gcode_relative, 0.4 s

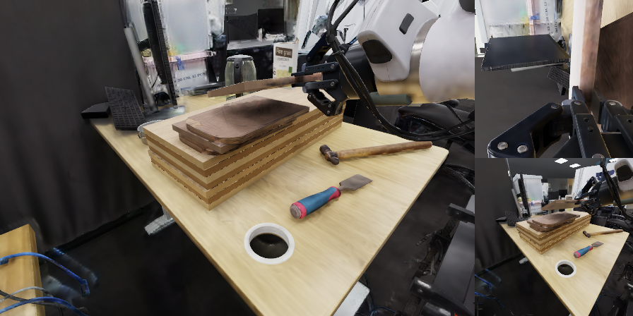R 451 150 263, 96 -13 -24, -23 7 -97, 15. Camera 164 513 357, 70 -51 -50, -61 -79 -4

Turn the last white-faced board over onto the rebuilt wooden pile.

G91 G1 X-5.9 Y18.5 Z-36.5 A-3.2 B-7.3 C9.8 S0.0
